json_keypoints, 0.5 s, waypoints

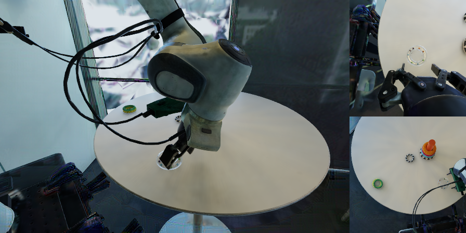R 459 -110 34, -4 41 -91, 99 10 0, 88. Camera 190 -439 394, 55 70 -46, 78 -63 -2
{"arm": {"points": [464.1, -159.4, 143.4, 405.0, -115.9, 34.1, 512.8, -104.8, 33.9]}}

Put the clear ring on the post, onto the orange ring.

{"arm": {"points": [461.7, -139.6, 113.9, 403.0, -96.5, 4.2, 510.8, -85.5, 4.3]}}
